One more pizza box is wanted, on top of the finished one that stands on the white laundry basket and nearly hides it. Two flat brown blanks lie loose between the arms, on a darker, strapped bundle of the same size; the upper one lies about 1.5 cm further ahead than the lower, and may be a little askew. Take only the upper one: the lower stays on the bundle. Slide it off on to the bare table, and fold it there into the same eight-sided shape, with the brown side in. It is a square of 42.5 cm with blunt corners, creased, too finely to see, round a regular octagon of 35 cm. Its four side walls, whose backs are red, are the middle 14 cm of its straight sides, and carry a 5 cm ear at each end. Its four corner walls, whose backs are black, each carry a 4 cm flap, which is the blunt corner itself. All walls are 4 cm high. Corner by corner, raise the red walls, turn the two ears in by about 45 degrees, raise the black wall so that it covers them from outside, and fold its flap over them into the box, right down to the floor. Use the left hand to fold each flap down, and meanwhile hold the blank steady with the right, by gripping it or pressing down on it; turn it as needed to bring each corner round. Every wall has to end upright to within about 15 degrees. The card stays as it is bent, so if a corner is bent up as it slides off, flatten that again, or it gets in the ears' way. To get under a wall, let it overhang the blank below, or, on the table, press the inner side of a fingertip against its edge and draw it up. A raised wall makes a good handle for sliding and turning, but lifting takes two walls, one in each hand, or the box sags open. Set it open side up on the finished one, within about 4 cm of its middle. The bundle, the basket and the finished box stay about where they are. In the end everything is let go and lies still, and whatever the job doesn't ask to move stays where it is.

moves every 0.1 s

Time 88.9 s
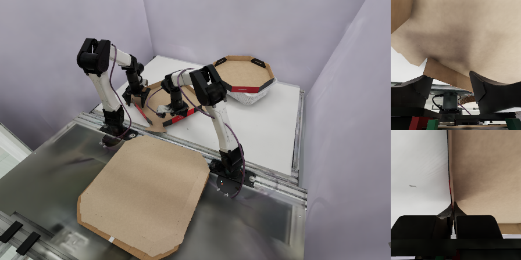C549 R488686431502600499441502581002 L418687456499600495599500483082

L541497521503497500500
L532497522503496500500
L523498519502496500500
L499498520502497500500
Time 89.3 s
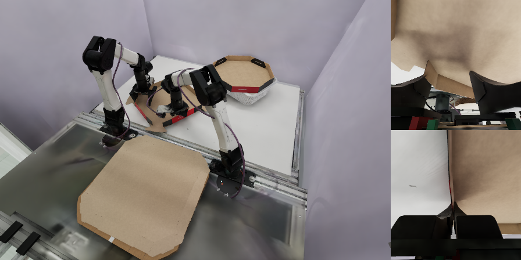C549 R488686431502600499441502581002 L426686460499600497599501485082

L481497523
L471497523
L467496530
L469496534501503500500
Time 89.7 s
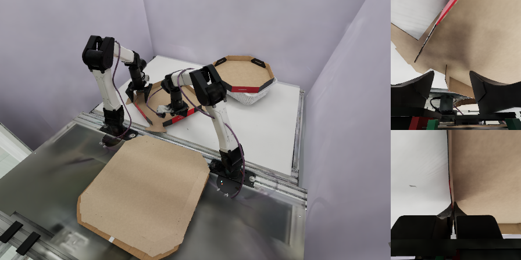C549 R488686431502600499441502581002 L418686466500600498600500490082

L476497531500505501500
L485497534499505501500
L494498537498505501500
L500498537499504501500
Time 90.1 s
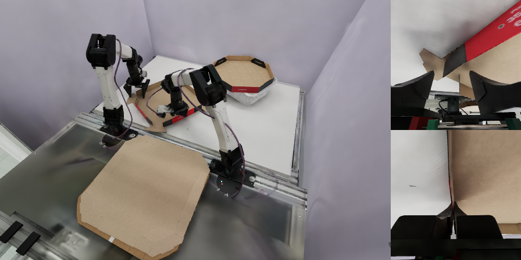C549 R488686431502600499441502581002 L414686478500600499599500488082

L509499537499503500500
L516499532498502501500
L528500517
L538502499
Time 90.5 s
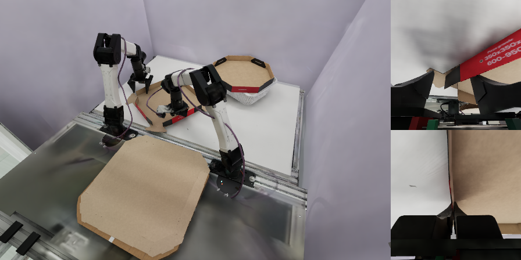C549 R488686431502600499441502581002 L417686488500600500599500487082

L532502487497501501500
L529500481
L524499478498498500500
L519498478
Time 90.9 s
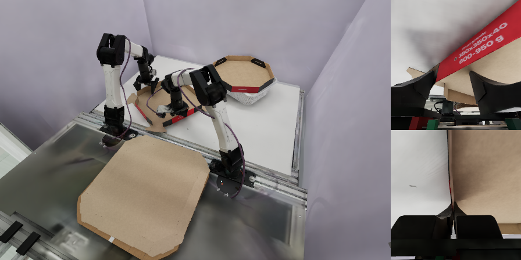C549 R488686431502600499441502581002 L427688483499600497599501485082

L517496482
L506484488500499498500
L495472493501498497500
L487461494501499495500
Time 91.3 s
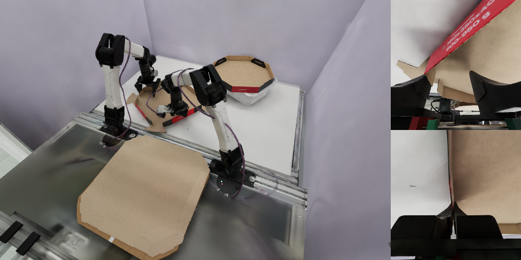C549 R488686431502600499441502581002 L428685480499600498599501486082

L483455492500499494500
L473464488498500491494
L469475485497502488494
L467485484497503486495
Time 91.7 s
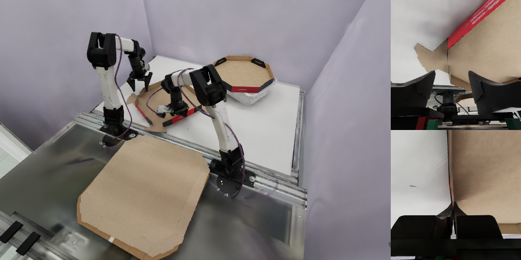C549 R488686431502600499441502581002 L419676478506600499599494490077

L477492483497504489500
L484494484497506489494
L489494487498506490494
L490494488498505490495
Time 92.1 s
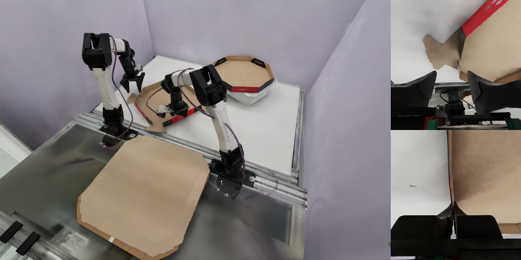C549 R488686431502600499441502581002 L412675475513599496599487489072

L489494489498504491500
L492494489499504492500
L495494490499504492500
L496493490499503493500
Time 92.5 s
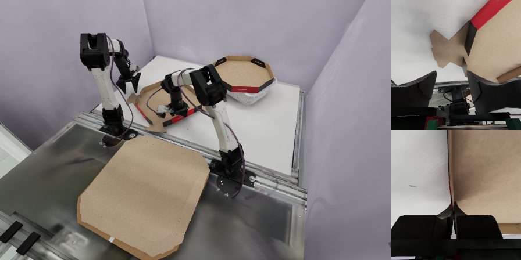C549 R488686431502600499441502581002 L407675473519598496598481489071

L496493491499503493500
L497493491499503493500
L498494492499503493500
L501494493499502494500
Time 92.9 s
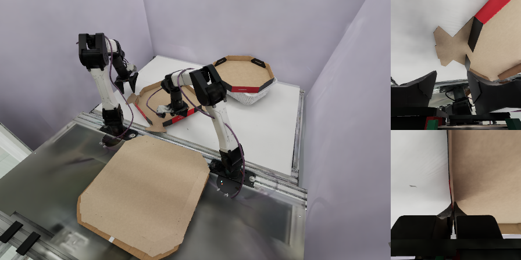C549 R488686431502600499441502581002 L405675472522598496597478489071

L503494494499502495500
L505495494499502496500
L505495494499502496500
L505495495499502496500
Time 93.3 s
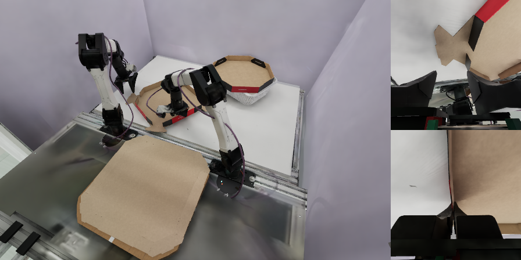C549 R488686431502600499441502581002 L404675472522597495597477488071

L505495495499502496500
L505495495500501497500
L503496497
L502497499
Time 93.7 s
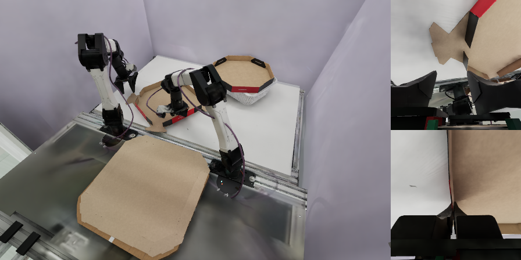C549 R488686431502600499441502581002 L406673471525597495596475487071

hold
hold
hold
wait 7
R500491500498499503500 L498505508499500500512
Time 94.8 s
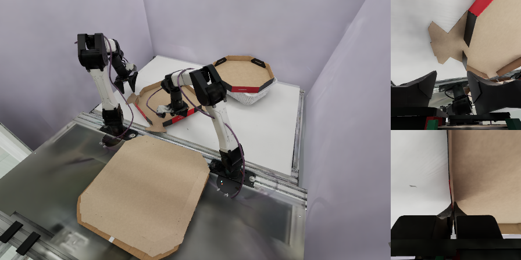C549 R488686431502600499441502581002 L406673470525597495596474487071

R499482500496499506500 L497508516499500500512
R499474500494499509500 L497521518499500500509
R500468498492500511500 L498530518
R502475495493499509500 L499533513
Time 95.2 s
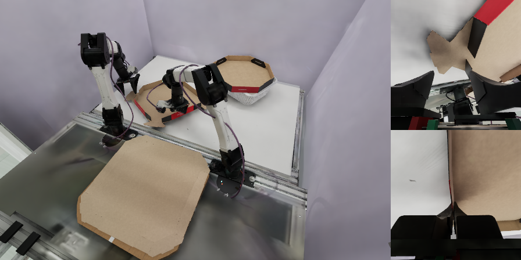C549 R487681433495600496441500581002 L406679473526596491596473488083

R502482492494499506500 L500534510503500501500
R501488491496499504500 L507525505503500501494
R500491492496499503500 L514515503504500501494
R500492493497499503500 L516504502504499501483
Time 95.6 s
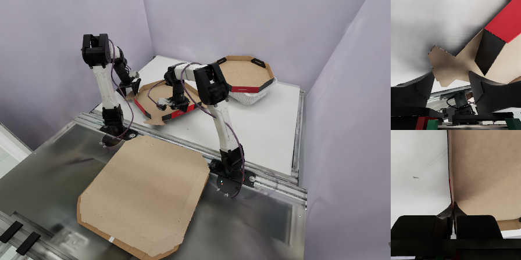C549 R487679433493600494441501581002 L407686473526596491596474488076

R500492493497499503500 L517498502504500501487
R499499494499500501500 L512492502504500503479
R496505497502499500500 L507486503504499506487
R494514499504499498500 L503482502505499510480
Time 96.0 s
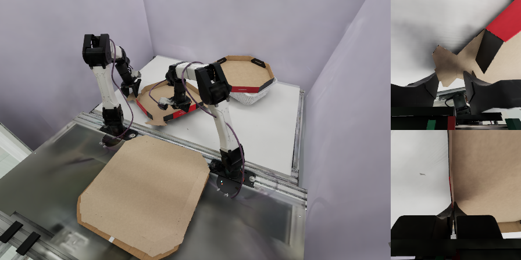C549 R490678431495599491442504581002 L408685473522597493597477487053

R494521501506499496500 L503480501504499513488
R493525503508499494500 L503483501504499516483
R492526505509498493500 L503486500503499517490
R493522505508498495500 L501497503503498515486
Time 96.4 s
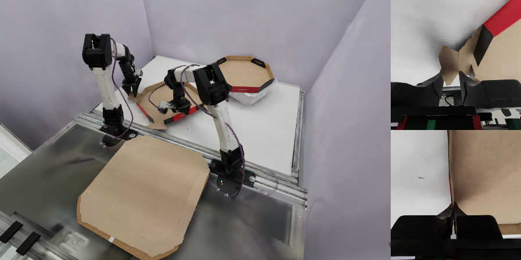C549 R490681430499600494442504582002 L409682473508600495598491484034

R493518506506498497500 L500507506503497512492
R496516505505499497500 L498515508504497509492
R499514503504499496500 L498522508503498506500
R501514501503499495500 L498527507502498505495
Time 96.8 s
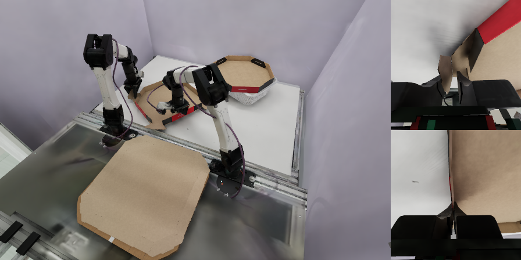C549 R488682432497600498441500581002 L409685473502600495599497486025

R503514500502500495500 L498528507502499504500
R503512500501500495500 L499520507503499503488
R503510499500500496500 L501513506504500503489
R502509499499500497500 L501504504504500503492
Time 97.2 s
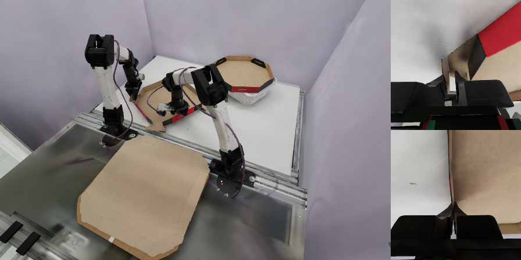C549 R488684432499600499441500581002 L410688473503600494599496486016

R502507499 L500497502504500504500
R502504499 L498483500504500504511
R502501500 L497469498503500504512
L496461499502499499526
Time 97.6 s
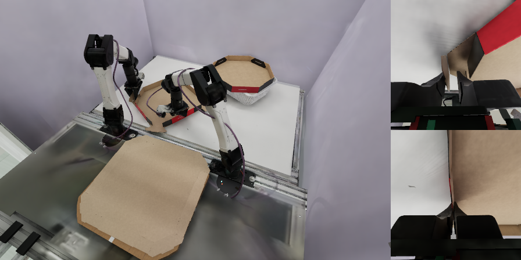C549 R487686432500600499441501581002 L409685472502600495599497486028

R503499500 L494457501501499495517
R502499500 L496467505501499492526
R502499500 L498479503499500489515
R502490500498500503500 L504493502498501487525
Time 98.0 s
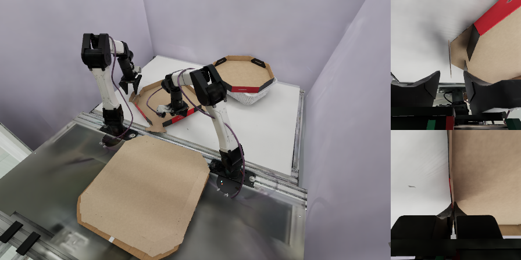C549 R487686432500600499441501581002 L408677473509599496599490488058

R501480500495500506500 L508501505499502486515
R501470499493500510500 L511511507499502485525
R498461500491500513500 L512519509499502485515
R497466501493500512500 L512523509500502487510
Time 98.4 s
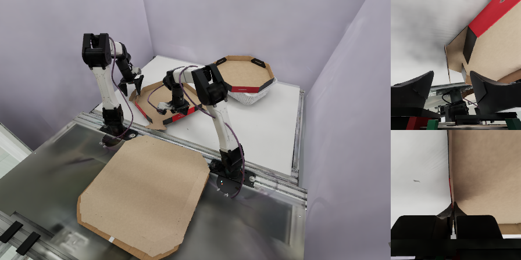C549 R488682432497600494441504580002 L410680473522597492597477489085

R496473499496500510500 L512525508502502489500
R495482496497500508500 L513519505502501492500
R495485496498500507500 L515513503503501495500
R495489497499500506500 L516505503503501497500
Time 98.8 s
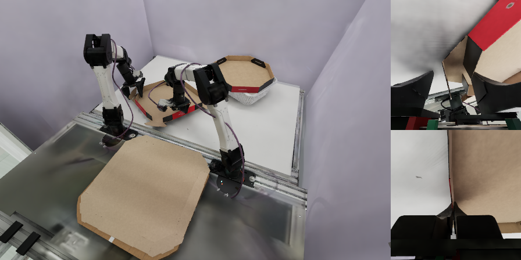C549 R488680432495600491441504580002 L413685473529595491595471489085

R495493498501500504500 L517501502503500498500
R495497499502500502500 L524496500503500500500
R496500499503500501500 L529491498503500502500
R497503500504500500500 L530488498504500506500
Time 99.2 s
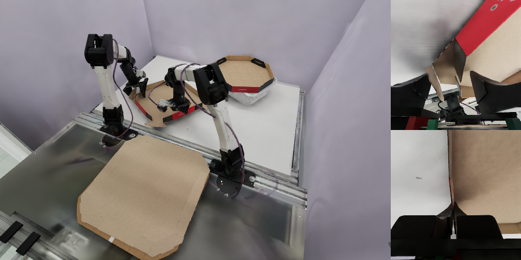C549 R489681432495600491441504580002 L418685472527596490595472487085

R498506501505500498500 L526487500505499509500
R497506502506500498500 L518489501505498514492
R493506504507500498500 L514491501505497516492
R490507505508500499500 L511494501505497516488
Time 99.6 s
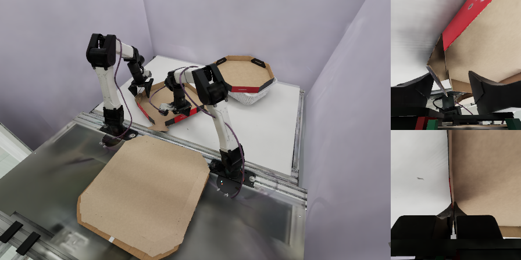C549 R491684430502600492441507581002 L424683471516598492597483484077

R489508506508500500500 L509493502506497516493
R489506506507500501500 L506494503506497514493
R490503506505500502500 L503494504506497513500
R492501505504500502500 L497479505506497510500
